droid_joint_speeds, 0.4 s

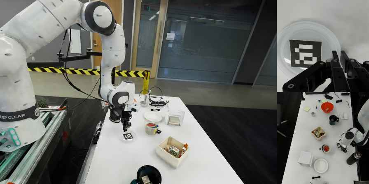R joints 25 49 0 -126 -11 175 18, 441 227 18, 0 0 -100, -32 95 0, 11. Camera 348 -519 615, 19 90 -38, 98 -16 10

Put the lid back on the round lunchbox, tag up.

[-0.03, -0.31, 0.02, -0.24, -0.01, -0.01, -0.01, 1.00]
